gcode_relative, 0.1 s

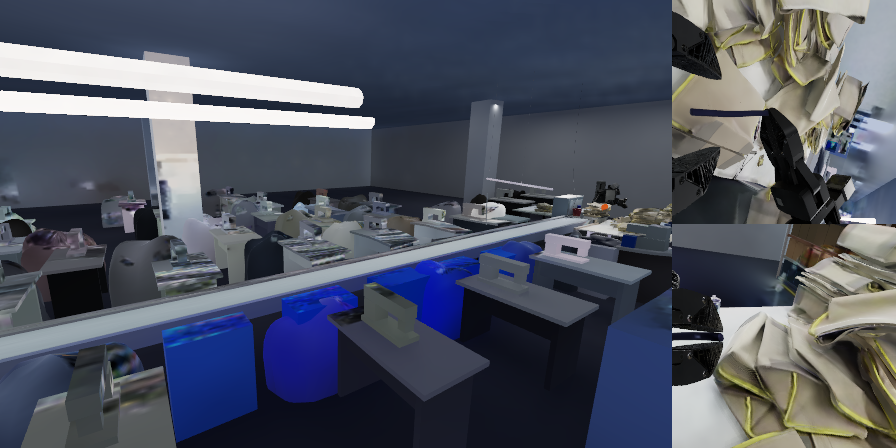R 345 66 257, 39 77 -51, 10 -58 -81, 9. L 257 147 251, 68 -68 -25, -64 -73 24, 68. Camera 5517 -7418 1355, -95 23 -21, 23 97 0

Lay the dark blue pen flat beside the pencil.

T1 G91 G1 X0.0 Y0.0 Z0.0 A0.0 B0.0 C0.0 S5.0
T2 G91 G1 X16.6 Y-14.6 Z-6.5 A-0.9 B0.2 C0.5 S67.9
